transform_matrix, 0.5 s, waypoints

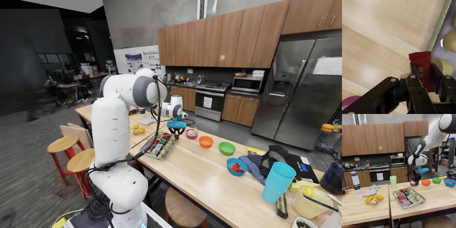R 544 56 110, -3 0 -100, -37 93 2, 22. Camera -127 -335 701, 75 49 -44, 52 -85 -5
matrix: -0.928 -0.370 -0.032 0.544 -0.370 0.929 0.005 0.056 0.028 0.016 -0.999 0.110; gripper: 0.022

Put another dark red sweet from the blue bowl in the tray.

matrix: -0.989 -0.146 -0.007 0.541 -0.146 0.989 0.002 0.199 0.007 0.003 -1.000 0.106; gripper: 0.000
